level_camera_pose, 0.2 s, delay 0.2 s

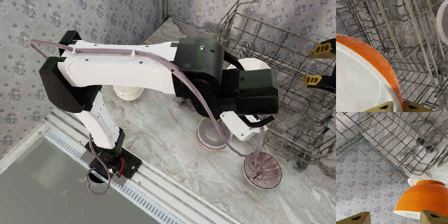R 306 327 319, -33 67 67, -21 64 -74, 40. L 150 417 304, 42 72 56, -66 66 -36, 5. Camera 706, 1 85 53, 100 -1 0
R577582330467567567479564426040 L538604326542572556434566464005

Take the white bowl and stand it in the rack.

R575580331465564569478565428039 L561609330537544582452584476000
